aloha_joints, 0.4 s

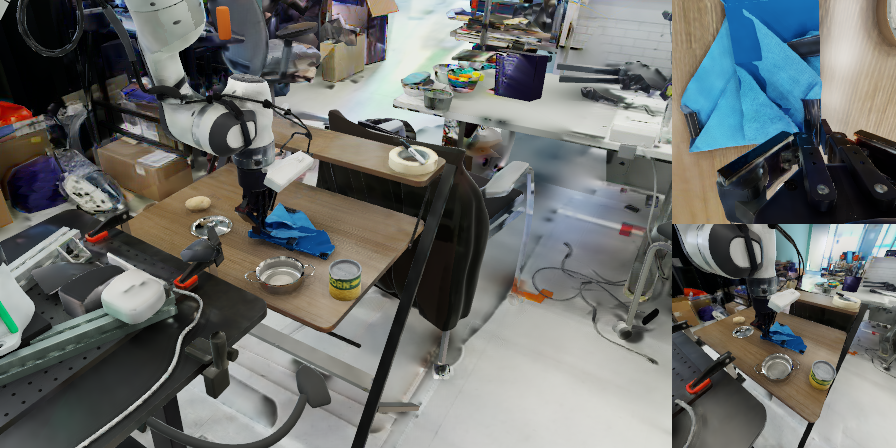R joints -13 40 6 -123 -8 163 -101, 541 -59 42, 0 1 -100, -99 -17 0, 8. Camera -174 -803 705, 68 50 -54, 59 -81 0
[-0.235, 0.693, 0.099, -2.143, -0.144, 2.838, -1.759, 0.10]

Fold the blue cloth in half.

[-0.201, 0.747, 0.073, -2.079, -0.154, 2.837, -1.736, 0.00]
